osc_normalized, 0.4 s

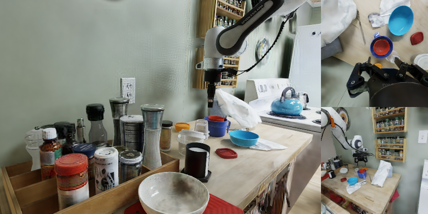R 550 11 134, -3 1 -100, -53 85 2, 87. Camera 42 780 292, 73 -66 -19, -66 -75 3

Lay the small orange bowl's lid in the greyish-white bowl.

[0.317, 0.175, -0.153, 0.005, 0.019, -0.495, -0.99]
